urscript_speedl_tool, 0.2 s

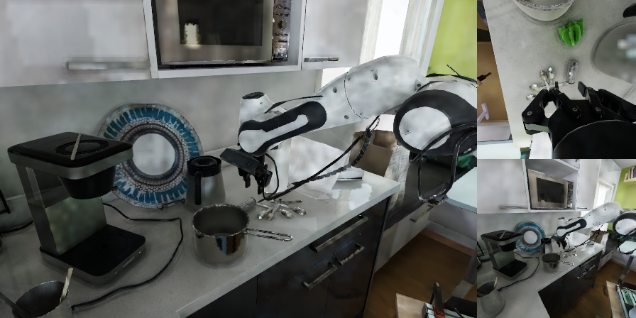R 56 451 873, 4 98 18, -74 -10 66, 54. Camera 558, 0 36 93, 100 0 0

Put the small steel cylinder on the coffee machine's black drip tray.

speedl(in_tool([0.002, 0.035, 0.019, 0.01, -0.01, 0.02]), a=5)
rq_move(100)
